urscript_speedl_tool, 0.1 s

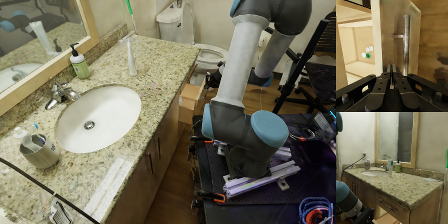R 253 781 939, -48 85 20, 79 52 -32, 1. Camera 618, 0 74 67, 100 0 0

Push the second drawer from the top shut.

speedl(in_tool([0.000, -0.042, 0.041, 0.27, 0.01, 0.00]), a=5)
rq_move(255)
